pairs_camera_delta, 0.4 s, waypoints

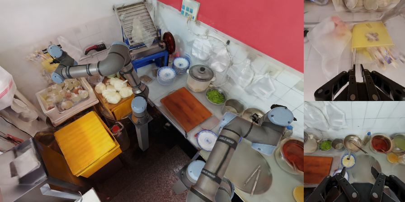R 615 147 869, 37 29 88, 61 64 -47, 88. L -801 -419 1228, -58 -32 75, -78 48 -40, 20. Camera 1207, 0 -57 -82

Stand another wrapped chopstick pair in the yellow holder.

R: position x=+3 y=+52 z=-6 grip=-14 | L: position x=+34 y=+12 z=-47 rotation rx=+0.4 ry=+0.0 rz=+0.0
